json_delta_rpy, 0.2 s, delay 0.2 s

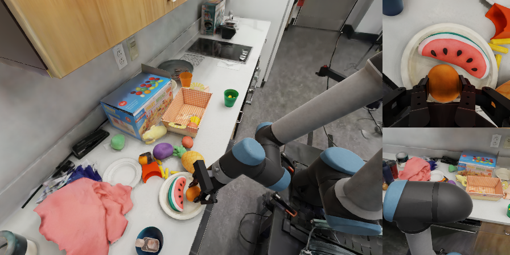R 431 239 41, 45 24 -86, 63 -77 12, 42. Camera 342 486 685, 26 -62 -74, -92 -39 0

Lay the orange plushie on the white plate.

{"arm": {"position": {"x": 0.0, "y": 0.0, "z": -0.3}, "rotation": {"roll": 0.0, "pitch": 0.0, "yaw": 0.2}, "grip": 0.68}}
